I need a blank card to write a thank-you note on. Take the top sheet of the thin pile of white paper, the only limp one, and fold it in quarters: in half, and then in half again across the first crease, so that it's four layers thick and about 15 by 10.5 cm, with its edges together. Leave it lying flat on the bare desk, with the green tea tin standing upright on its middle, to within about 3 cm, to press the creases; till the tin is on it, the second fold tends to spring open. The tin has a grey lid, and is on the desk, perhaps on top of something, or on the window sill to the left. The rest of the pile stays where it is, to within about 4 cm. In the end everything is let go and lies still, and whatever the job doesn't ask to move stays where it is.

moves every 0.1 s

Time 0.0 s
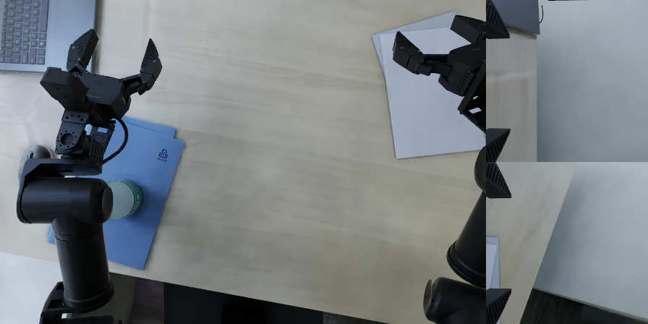C587 R585645324477560577596501528108e592628198 L444648324516528595599500483108e431642178

R504503502498498493490
R508505505495496486490
R509505507494494482481
R508504507495494482485
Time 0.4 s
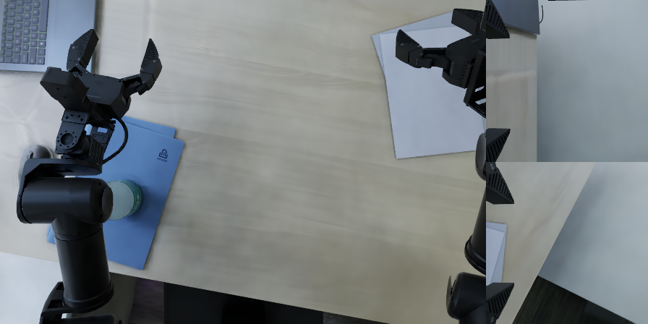C587 R588647326485568572593485533095e598622202 L444648324516528595599500483108e431642178

R508506506494494483479
R509506506493493483485
R510505507493492483480
R511505507493492484485
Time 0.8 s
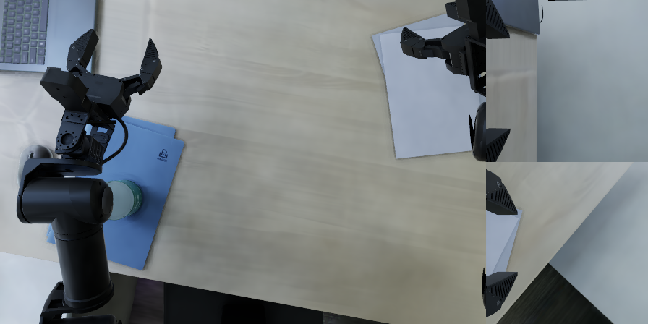C587 R592650328496577564583468545073e606612209 L444648324516528595599500483108e431642178

R511505507494492484478
R511505507494491484484
R510506507493489486477
R512505507493488486483
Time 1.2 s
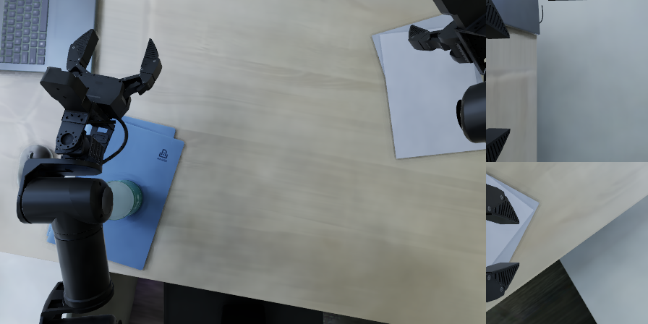C587 R595653331503583556568457560049e610603215 L444648324516528595599500483108e431642178

R514505507493488487477
R512506506493487489484
R513506506494486490484
R513506506495485491490
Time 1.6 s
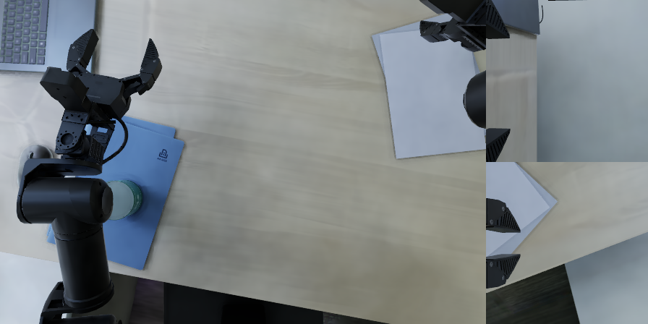C587 R599656333505587549547455576028e612595218 L444648324516528595599500483108e431642178

R513507505496484492493
R513507505497483494500
R513511504497483495500
R514514503498483495500
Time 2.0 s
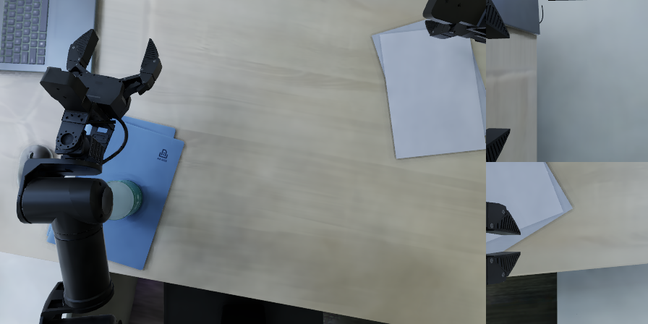C587 R602660335500589546522455587023e614592218 L444648324516528595599500483108e431642178

R512517502499484496500
R511517502499487497500
R509514502500490498500
R505511502500492499500
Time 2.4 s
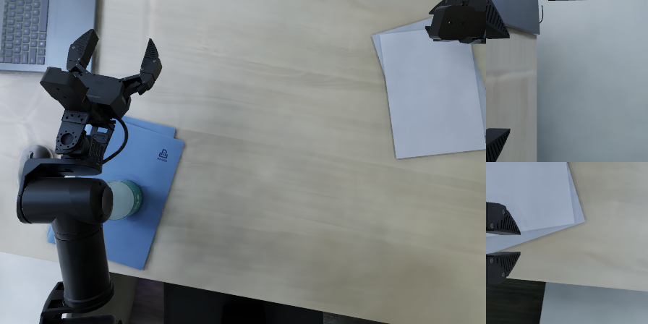C587 R606666336495589545503455589023e613592219 L444648324516528595599500483108e431642178

R505509502500493499500
R504508502500494499500
R504507502500495499500
R503507502501495499500
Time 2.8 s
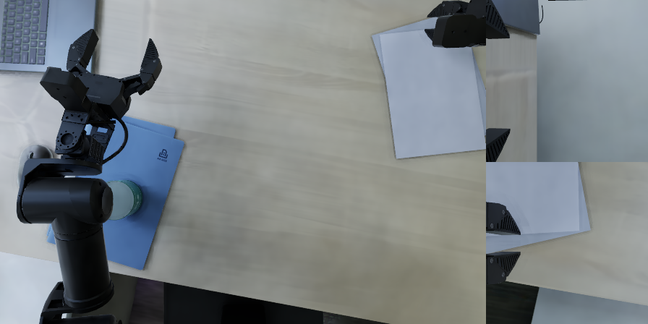C587 R607669337492589545495455589023e611592222 L444648324516528595599500483108e431642178

R502506502501495500500
R502505500500496500500
R502502501
hold
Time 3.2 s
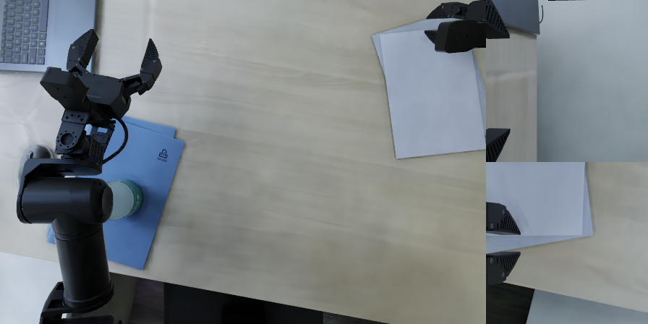C587 R608671337490589545491454589023e610592223 L444648324516528595599500483108e431642178

hold
hold
hold
R500503500
R501506499
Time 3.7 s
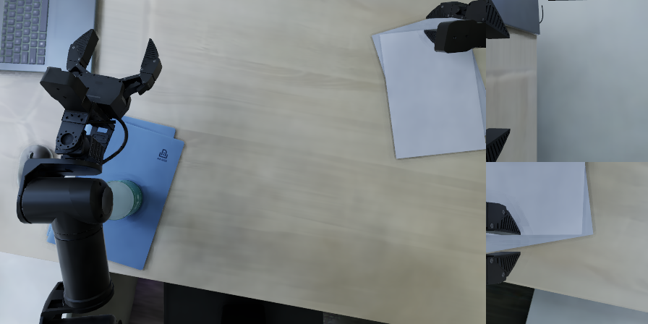C587 R608671337490589545491454588023e610592223 L444648324516528595599500483108e431642178

R502507499
R502508498
R502508498
R501508498
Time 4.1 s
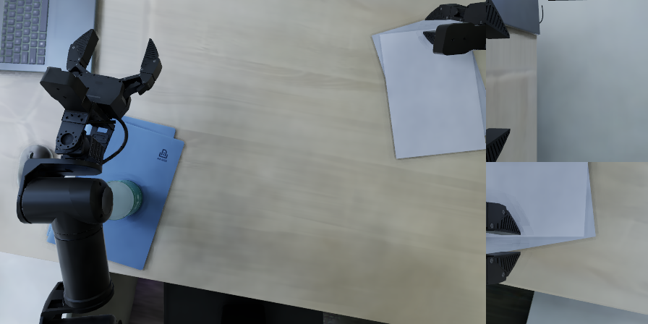C587 R608673337490589545491454588023e609593224 L444648324516528595599500483108e431642178

R501509497
R500509498
R501509498
R500508498
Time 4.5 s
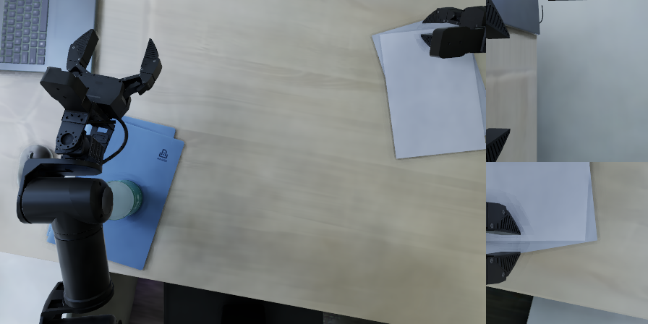C587 R609676337490589545491454588023e607594225 L444648324516528595599500483108e431642178

R500508499
R500508498
R500508498
R500508498
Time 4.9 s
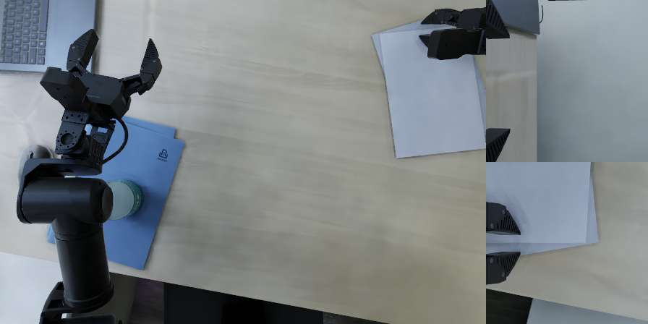C587 R609677337489588546491453588023e606594225 L444648324516528595599500483108e431642178

R500500500500500500500
R500500500
hold
hold
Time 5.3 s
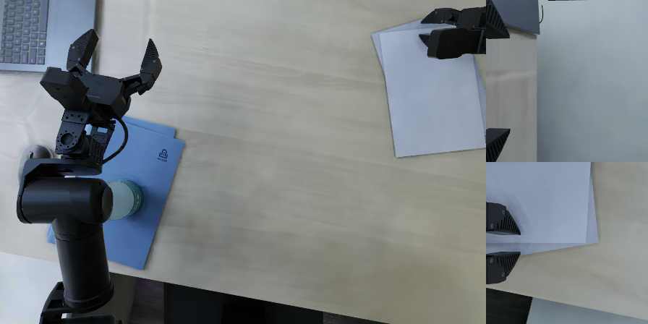C587 R608677337489588546491453588023e606594226 L444648324516528595599500483108e431642178

R500501499500500500478
R500501499500500500478
R501501499500500500485
R501501500500500500493
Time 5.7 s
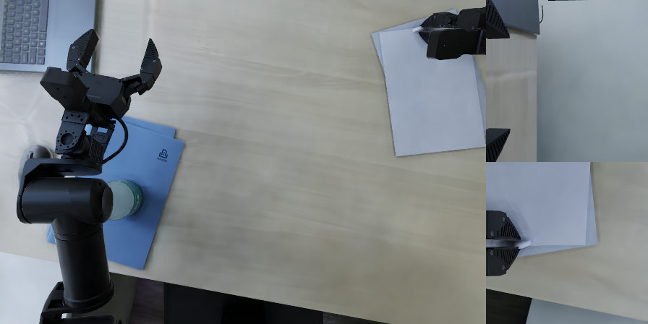C587 R608678337489588546491453588008e606594226 L444648324516528595599500483108e431642178

R501501500500500500493
R499500501500500500493
R499499501
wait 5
R494482499
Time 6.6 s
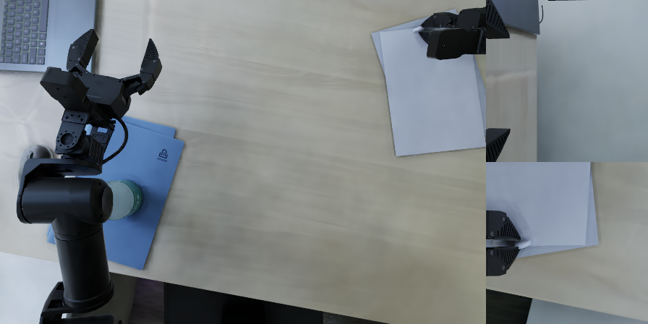C587 R608677337490589545491454588008e607594225 L444648324516528595599500483108e431642178

R488464499
R482455500
R481457498
R472463497
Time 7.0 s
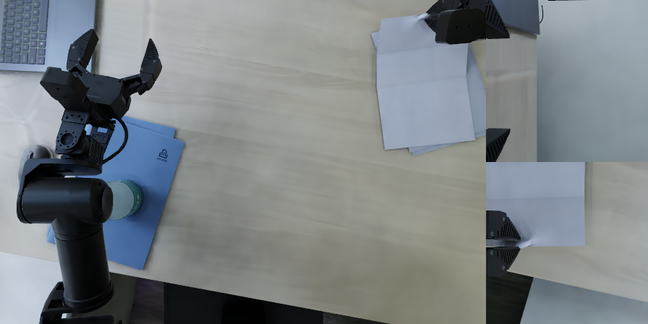C587 R602660337490589545491454588008e613590220 L444648324516528595599500483108e431642178

R464468497500498500493
R458483497
R461493498
R464499497
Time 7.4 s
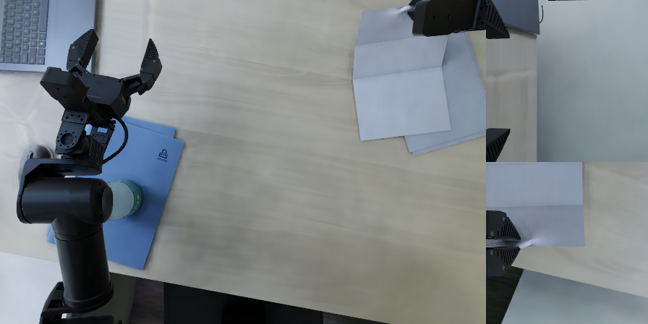C587 R587653336490589545490454588008e613590220 L444648324516528595599500483108e431642178

R464503496
R463504496
R463505495499498500493
R462505495
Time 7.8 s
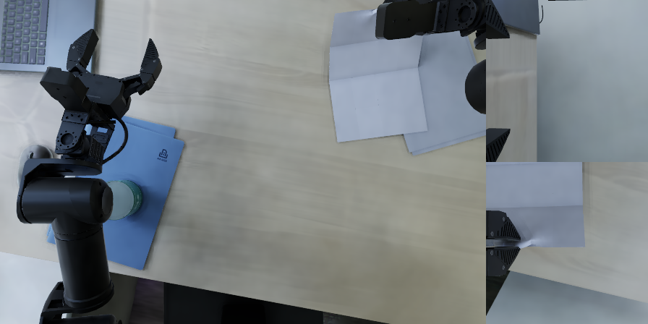C587 R573654335489589545489454588008e610593222 L444648324516528595599500483108e431642178

R463505495
R463505495
R463505495499498500493
R463505495
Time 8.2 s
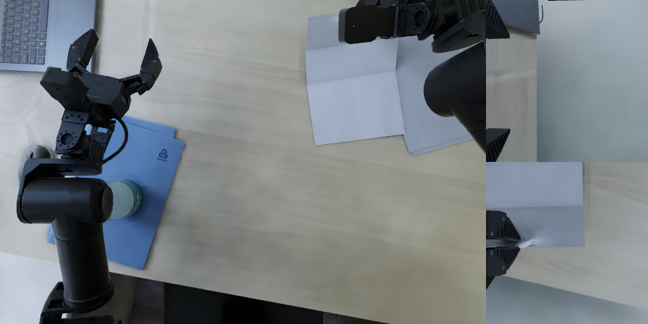C587 R559655334489589544489455588008e605596226 L444648324516528595599500483108e431642178

R463503496
R463503497
R462503497499498500493
R463502496
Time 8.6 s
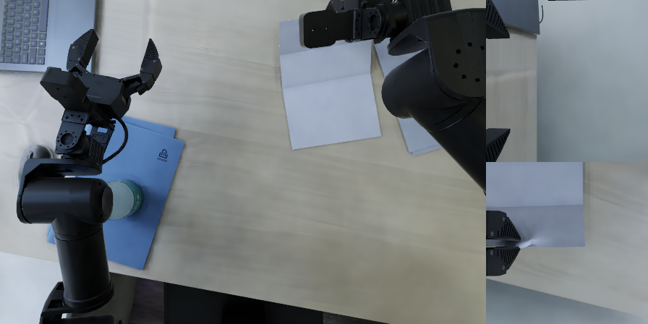C587 R545656333488589543487455589008e597599230 L444648324516528595599500483108e431642178

R465502497
R464503497
R464503496
R465503496
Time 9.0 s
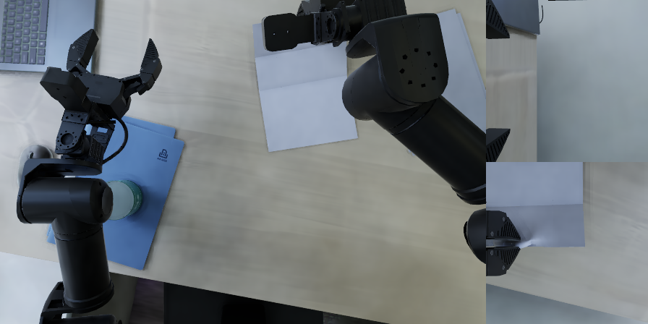C587 R531657332488589543487455589008e589601234 L444648324516528595599500483108e431642178

R465503497499499500493
R465503497
R466502497
R465503496
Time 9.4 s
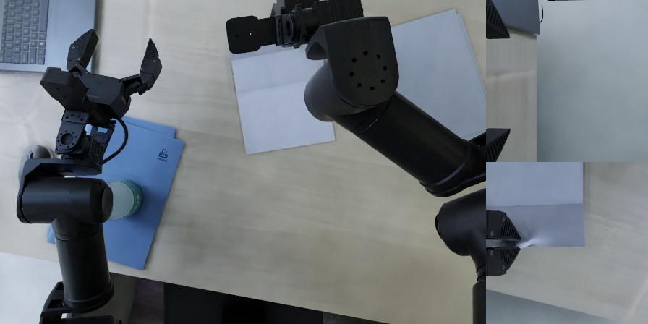C587 R517658331488590543487456589008e580602237 L444648324516528595599500483108e431642178

R467503496499498500493
R480502498
R486502499
R485502499
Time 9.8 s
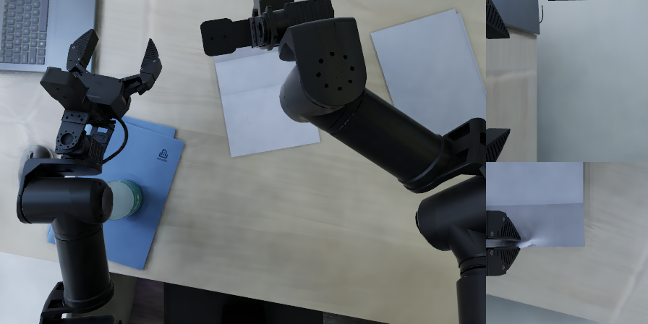C587 R508659330487590542485457589008e573602239 L444648324516528595599500483108e431642178

R483502498
R487501499
R490501500
R492501500
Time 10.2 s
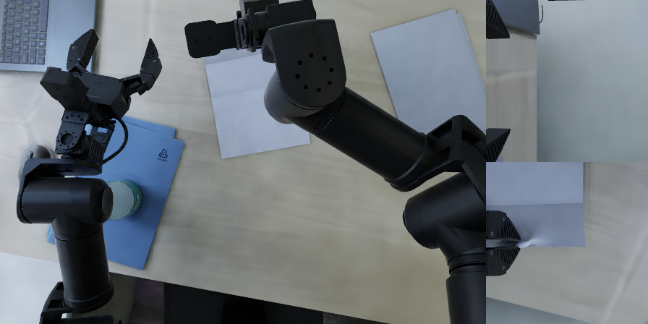C587 R503659330487590542485457589008e569602239 L444648324516528595599500483108e431642178

R492501500
R493501500
R493501500
R494501500
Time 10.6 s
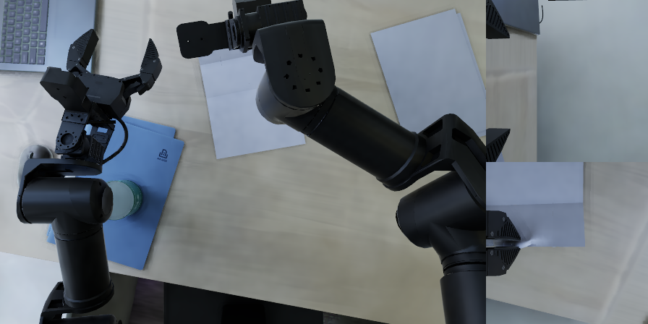C587 R500659330487590542485457589008e567602240 L444648324516528595599500483108e431642178

R496500500e499495503
R499500500e502495503
R502499501
hold
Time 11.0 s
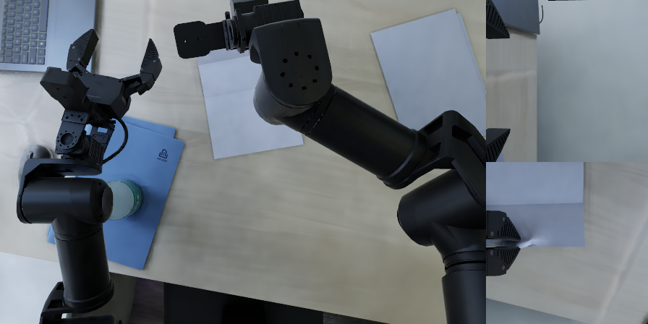C587 R500659330487590542485457589008e567600241 L444648324516528595599500483108e431642178

hold
hold
R502486488497500499493
R504471477493499498493
R504464471493499499493
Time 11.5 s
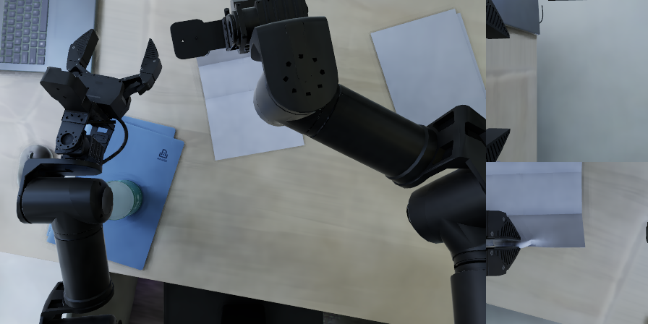C587 R501653323489593535484464592008e569597242 L444648324516528595599500483108e431642178

R506469468493500499493
R506479466493499499493
R505485467494499499493
R505491474495500499493
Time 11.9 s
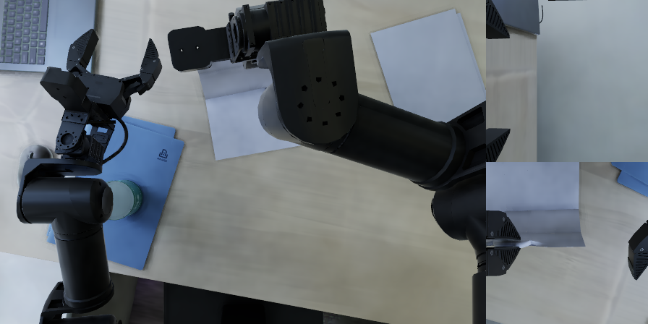C587 R503645309490596525484474595008e574593243 L444648324516528595599500483108e431642178

R504494473495500499493e510487503
R506496468495500498493e512485503
R506496473496499498493
R505502472495499499493
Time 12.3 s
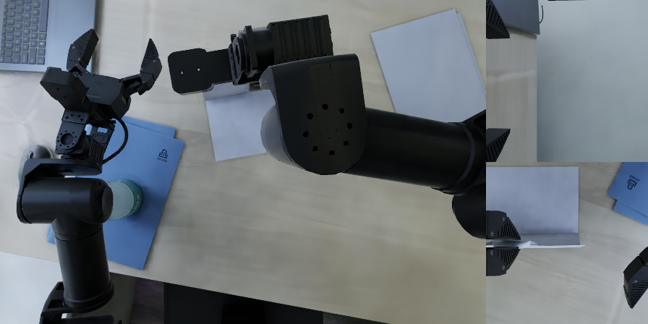C587 R505644298491598518484481597008e578589244 L444648324516528595599500483108e431642178

R507507468494500499493
R505508471495499499493
R505513472495499499493e507494500
R506517469493500499493e507495500
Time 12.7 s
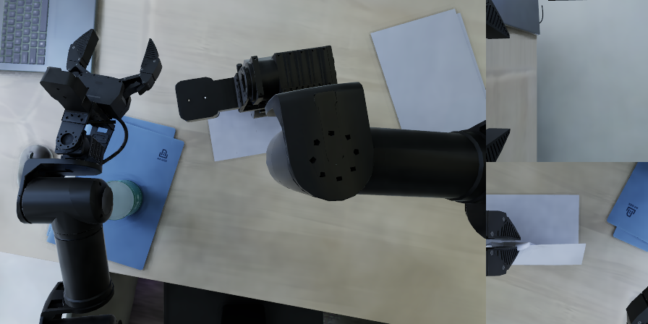C587 R507648285492599509483489598008e581588243 L444648324516528595599500483108e431642178

R506512476495500498493
R504517478495500498493
R504523474494500499493
R504523476494499499493
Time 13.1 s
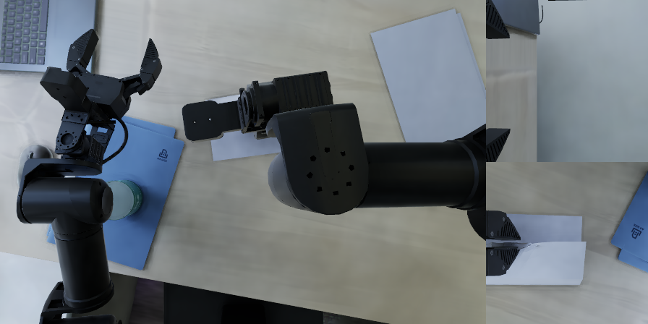C587 R509654276494600503483497599008e583590242 L444648324516528595599500483108e431642178

R504526479494499499493
R503529481493500499493
R503528482493500499493e500509496
R502525488495500499493e499507497
